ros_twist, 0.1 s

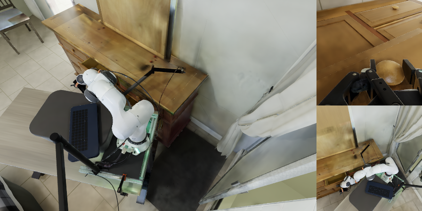R 548 641 -192, 59 29 -75, 36 74 57, 47. Camera -402 -213 1071, 53 11 -84, 20 -98 0

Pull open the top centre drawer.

twist: {linear: {x: -0.006, y: 0.005, z: -0.001}, angular: {x: 0.00, y: 0.00, z: 0.00}}
gripper: {position: 0.086}
